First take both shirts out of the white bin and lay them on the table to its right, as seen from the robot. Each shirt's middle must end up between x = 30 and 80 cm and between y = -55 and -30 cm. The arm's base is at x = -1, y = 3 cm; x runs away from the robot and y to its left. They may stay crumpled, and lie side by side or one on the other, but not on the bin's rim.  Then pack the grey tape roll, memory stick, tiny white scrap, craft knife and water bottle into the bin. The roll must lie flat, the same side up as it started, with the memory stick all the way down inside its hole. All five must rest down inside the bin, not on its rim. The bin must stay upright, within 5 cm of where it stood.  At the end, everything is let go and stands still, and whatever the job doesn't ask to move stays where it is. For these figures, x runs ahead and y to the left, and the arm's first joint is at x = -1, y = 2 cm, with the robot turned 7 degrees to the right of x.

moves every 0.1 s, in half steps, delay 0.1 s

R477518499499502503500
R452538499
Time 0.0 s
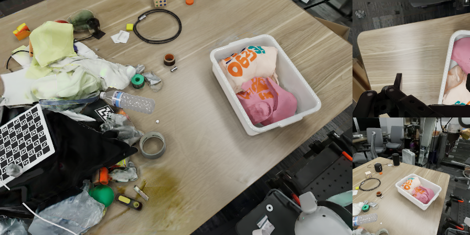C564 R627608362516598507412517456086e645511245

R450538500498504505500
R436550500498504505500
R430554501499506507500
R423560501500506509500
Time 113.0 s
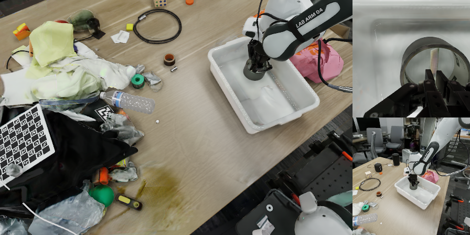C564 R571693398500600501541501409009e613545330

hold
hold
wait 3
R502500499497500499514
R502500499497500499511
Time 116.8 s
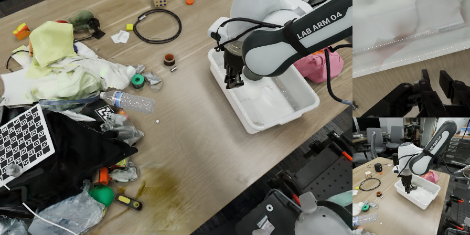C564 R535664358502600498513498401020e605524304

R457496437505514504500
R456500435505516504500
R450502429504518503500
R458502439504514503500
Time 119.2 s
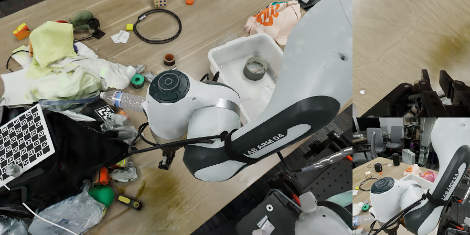C564 R488674302500600498474498403020e579534290

R446516454504514498500
R443516453504514498500
R434516449504516498500
R444516460504512498500
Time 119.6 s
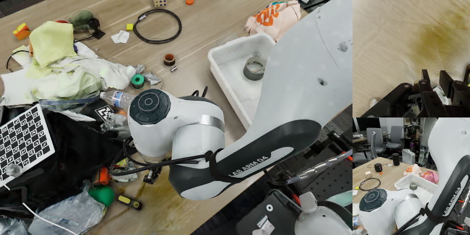C564 R480676293500600498468498405020e574538287

R440516457504508498500
R436518457504506498500
R429518452504506498500
R441516462504504500500
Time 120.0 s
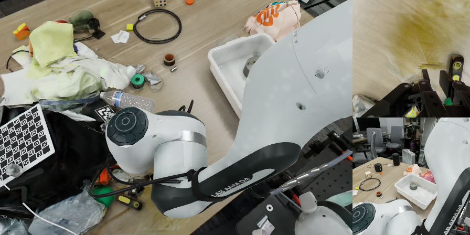C564 R471677285500600498465498406020e569543284

R444524464
R450528470
R454530475
R459528479
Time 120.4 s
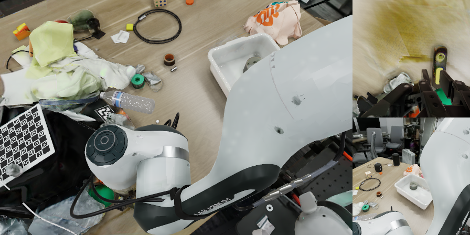C564 R464680279500600498464498407020e564549281

R465524485
R475518491
R482518496
R489520501
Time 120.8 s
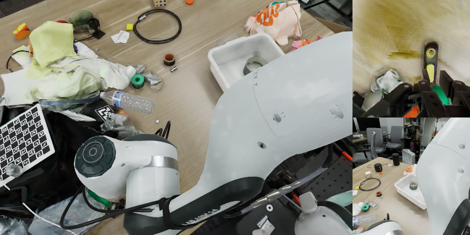C564 R460683276500600498464498407020e561554280

R492522502
R493522504
R494522501
R494520501
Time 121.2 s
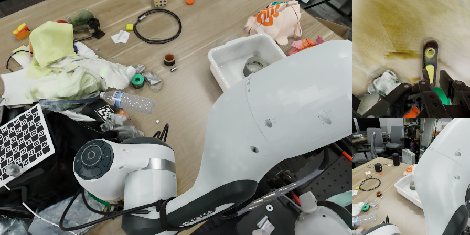C564 R459686276500600498464498407020e560556280

R494514501
R495508503
R495504503
R496502505
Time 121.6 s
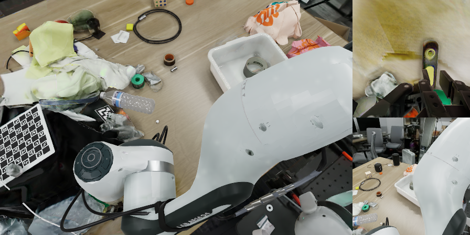C564 R459687275500600498464498407020e559557280

R497502504
R497502504
hold
hold
